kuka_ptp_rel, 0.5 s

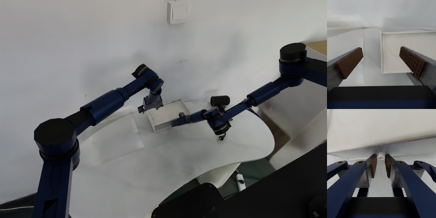R joints -17 70 -92 -145 -59 -67, 522 -68 42, 56 19 -81, -5 -96 -27, 17. L joints -6 83 -48 100 -65 120, 612 51 136, 47 -3 -88, -6 -100 0, 74. Camera 18 237 799, 62 -29 -73, -42 -91 0

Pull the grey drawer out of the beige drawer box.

R: PTP_REL {A1 -1.20, A2 0.00, A3 -3.42, A4 -2.39, A5 -2.66, A6 2.51}
R: GRIP(9.5)
L: GRIP(74.9)
